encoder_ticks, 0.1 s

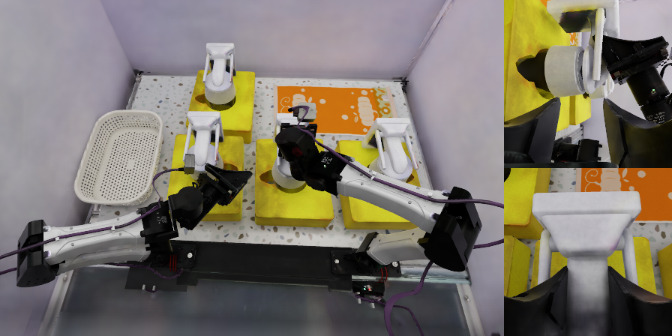R joints 55 77 58 -16 47 28, 301 -76 206, 91 3 -41, 3 -100 -1, 41. L joints -67 38 19 8 -34 -83, 174 60 204, 83 -53 -17, 2 -28 96, 48. Camera -165 18 893, 47 3 -88, 4 -100 -1
2670,2926,2709,1862,2580,2368,41,1281,2478,2259,2137,1657,1102,48

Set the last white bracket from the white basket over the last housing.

2672,2951,2715,1851,2574,2369,0,1281,2478,2259,2136,1657,1102,48
